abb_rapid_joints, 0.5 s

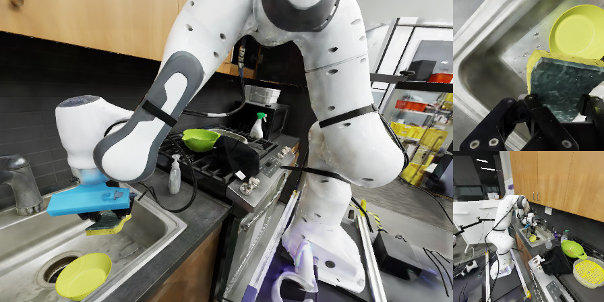R joints 26 26 6 -121 -18 146 90, 494 288 189, 6 -12 -99, 70 71 -4, 48. Camera 64 504 607, 41 -83 -37, -86 -49 14
MoveAbsJ [26.3,26.4,5.6,-121.0,-18.2,146.0,90.4], vmax, fine, tool0;
g_MoveTo 48.0;

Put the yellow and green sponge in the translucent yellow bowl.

MoveAbsJ [25.3,39.9,9.8,-109.9,-15.8,149.5,84.2], vmax, fine, tool0;
g_MoveTo 37.4;
